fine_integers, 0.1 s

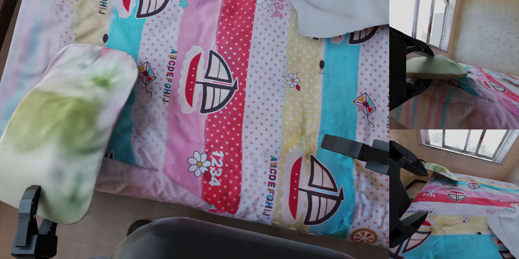R 318 -213 205, 27 75 -60, 9 -64 -76, 94. L 140 364 106, 98 14 -11, -8 -21 -97, 59. Camera 149 27 929, 21 3 -98, 15 -99 0
31794,-21276,20457,-22371,419,-3533,9422,14013,36424,10562,-14967,10624,-11997,5864

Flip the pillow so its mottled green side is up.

31785,-21291,20450,-22366,425,-3527,9427,13702,36269,8510,-13708,11170,-11377,1870
